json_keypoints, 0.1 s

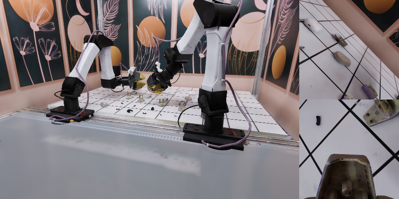R 239 2 98, 9 73 -68, 70 -53 -47, 36. L 408 113 101, 33 -94 1, -69 -23 68, 65. Camera -599 -283 295, 91 32 -28, 33 -94 0
{"right": {"points": [228.4, -85.3, 179.7, 219.4, 16.8, 111.3, 259.0, -13.3, 84.5]}, "left": {"points": [368.4, 226.1, 99.4, 378.1, 102.7, 129.7, 437.2, 122.6, 71.5]}}

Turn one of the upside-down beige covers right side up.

{"right": {"points": [225.2, -69.7, 167.7, 223.9, -4.4, 66.5, 232.1, -20.5, 58.0]}, "left": {"points": [366.2, 226.1, 84.9, 376.1, 102.8, 114.6, 432.5, 121.8, 54.7]}}
